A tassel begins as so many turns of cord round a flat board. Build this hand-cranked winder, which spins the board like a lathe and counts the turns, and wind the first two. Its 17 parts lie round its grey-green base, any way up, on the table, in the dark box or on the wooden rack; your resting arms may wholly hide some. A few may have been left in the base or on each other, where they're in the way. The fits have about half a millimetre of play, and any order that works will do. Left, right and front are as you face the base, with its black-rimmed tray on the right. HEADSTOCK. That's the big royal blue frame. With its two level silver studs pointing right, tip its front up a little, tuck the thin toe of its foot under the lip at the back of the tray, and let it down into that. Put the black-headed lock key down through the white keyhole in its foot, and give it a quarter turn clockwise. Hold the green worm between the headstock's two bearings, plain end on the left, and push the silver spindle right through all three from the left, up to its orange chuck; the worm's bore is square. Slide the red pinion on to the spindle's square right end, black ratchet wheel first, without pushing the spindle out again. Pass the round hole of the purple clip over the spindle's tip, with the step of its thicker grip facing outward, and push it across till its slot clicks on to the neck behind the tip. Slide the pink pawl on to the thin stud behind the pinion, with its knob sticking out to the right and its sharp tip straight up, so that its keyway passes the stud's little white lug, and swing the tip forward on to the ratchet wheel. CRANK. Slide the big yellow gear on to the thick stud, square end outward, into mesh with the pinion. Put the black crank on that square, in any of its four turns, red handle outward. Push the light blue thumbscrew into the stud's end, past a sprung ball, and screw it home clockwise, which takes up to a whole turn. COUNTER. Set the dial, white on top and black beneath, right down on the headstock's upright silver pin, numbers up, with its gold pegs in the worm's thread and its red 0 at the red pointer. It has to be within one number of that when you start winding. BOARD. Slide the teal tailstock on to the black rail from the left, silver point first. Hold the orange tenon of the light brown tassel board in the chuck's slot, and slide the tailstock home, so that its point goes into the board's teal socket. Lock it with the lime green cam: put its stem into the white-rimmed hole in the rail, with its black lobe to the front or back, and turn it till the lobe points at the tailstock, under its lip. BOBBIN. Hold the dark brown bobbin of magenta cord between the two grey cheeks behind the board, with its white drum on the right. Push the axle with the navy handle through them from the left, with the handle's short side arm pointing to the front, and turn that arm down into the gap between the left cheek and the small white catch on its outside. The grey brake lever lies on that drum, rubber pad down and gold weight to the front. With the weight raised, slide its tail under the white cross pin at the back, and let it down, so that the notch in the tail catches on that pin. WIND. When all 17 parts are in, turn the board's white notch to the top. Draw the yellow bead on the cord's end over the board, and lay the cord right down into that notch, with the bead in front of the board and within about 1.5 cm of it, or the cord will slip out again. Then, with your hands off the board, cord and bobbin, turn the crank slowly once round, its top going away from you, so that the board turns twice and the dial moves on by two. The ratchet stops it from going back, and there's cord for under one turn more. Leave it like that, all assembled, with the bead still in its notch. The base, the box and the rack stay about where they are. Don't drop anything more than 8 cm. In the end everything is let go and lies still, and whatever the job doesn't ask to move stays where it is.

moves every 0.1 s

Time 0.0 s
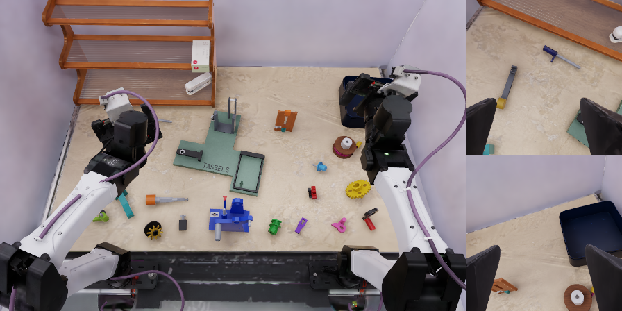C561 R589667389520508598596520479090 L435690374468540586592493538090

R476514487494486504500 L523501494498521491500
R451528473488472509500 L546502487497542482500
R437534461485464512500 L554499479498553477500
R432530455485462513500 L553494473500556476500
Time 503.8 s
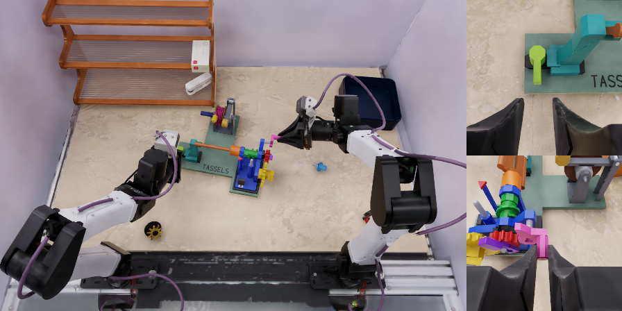C561 R536709377405525520520499598011 L461726367519551584598499479032

hold
hold
R499500502
R497499503
R496500503
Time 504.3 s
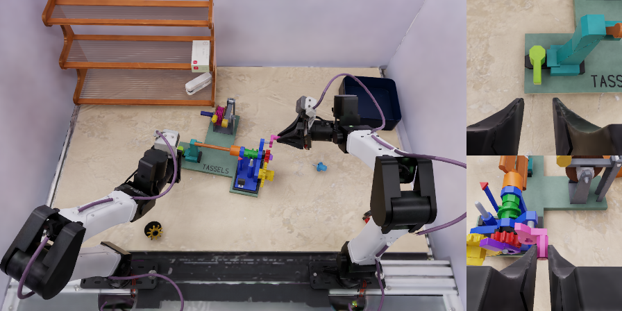C561 R536709377405525519520500598011 L461726367519551584598499479032

R495500503
R496500504
R497500504
R498501503
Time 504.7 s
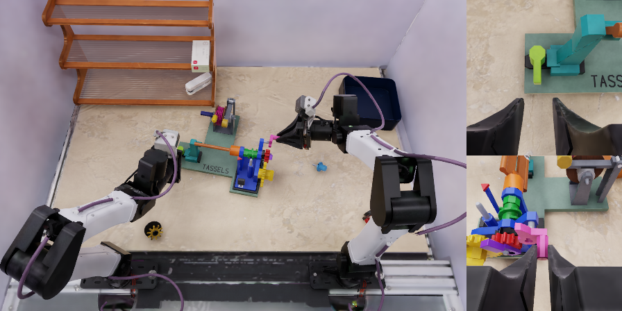C561 R535708377405524519520500598011 L461726367519551584598499479032

R498501503
R498501503
R498501503
R498501503
R499502502
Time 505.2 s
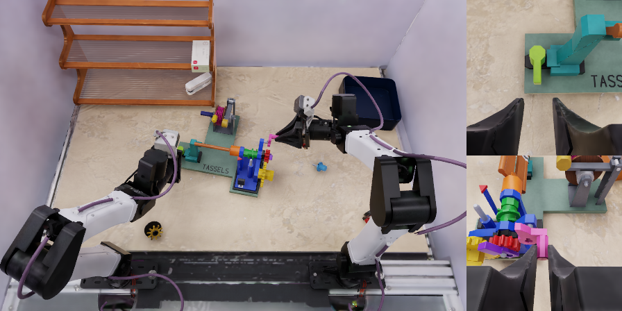C561 R534708377405524519519499598011 L461726367519551584598499479032

R501502502
R502502502
R503502502
R502501501
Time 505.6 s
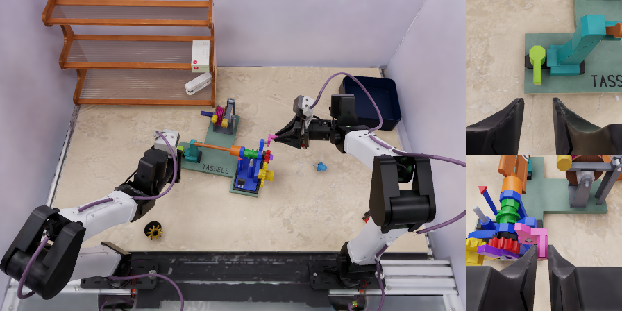C561 R534709377405525519519499598011 L461726367519551584598499479032

R502500501
R502500501
R502500501
R502500501
hold
R499500502500501500490
R496499503
R495499504
R494499503
R492500502
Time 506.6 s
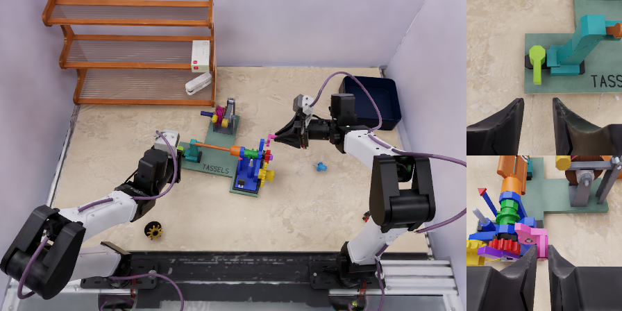C561 R534709378405524519520501598011 L461726367519551584598499479032

R493500502
R495500502
R497501501
R497501501
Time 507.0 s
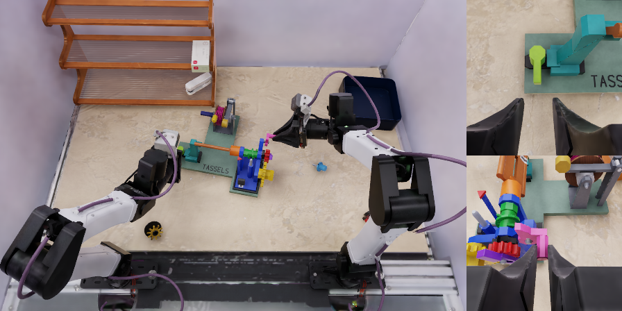C561 R533708378405525519520501598011 L461726367519551584598499479032

R497501501
R497501501
R498501501
hold
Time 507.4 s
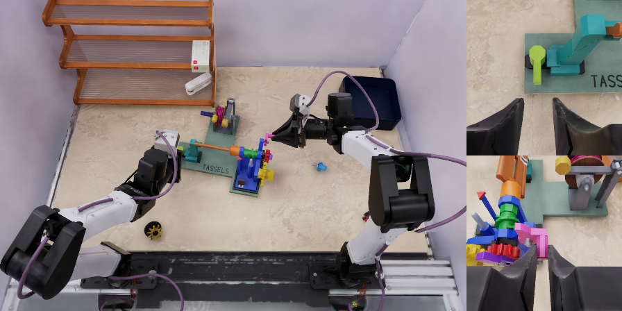C561 R532708378405524519520500598011 L461726367519551584598499479032

hold
hold
hold
hold
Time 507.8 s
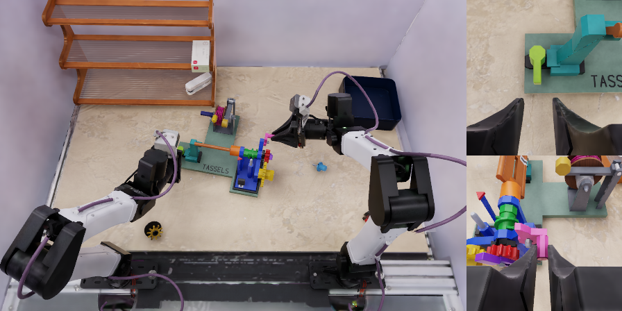C561 R532708378405524520520499598011 L461726367519551584598499479032

R501499502510501497490
R500497503520501494490
R500494502528501492490
R499491503534501492490
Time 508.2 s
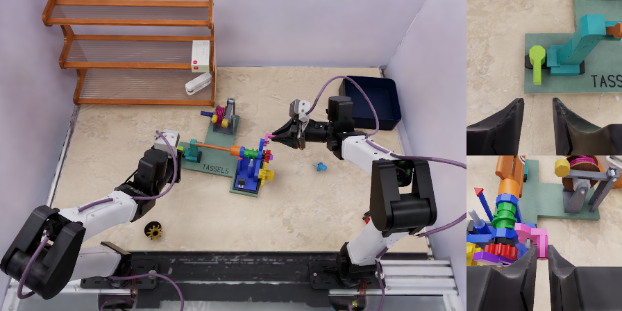C561 R532708377406524523520485597011 L461726367519551584598499479032

R498490503535501492490
R499490503535501493490
R499490502535501493490
R499489502535502493490
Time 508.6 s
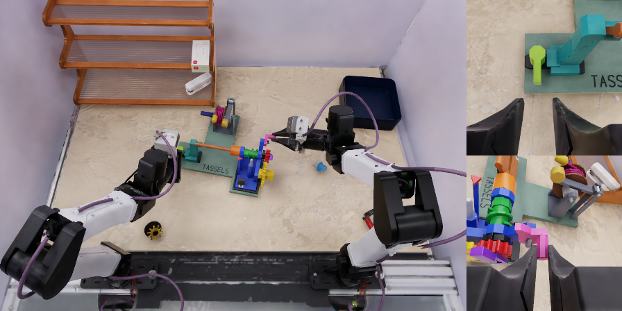C561 R531707376407522529518458589011 L461726367519551584598499479032

R498489501535502493490
R498489501534502493490
R498488501535501493490
R499488501534501493490
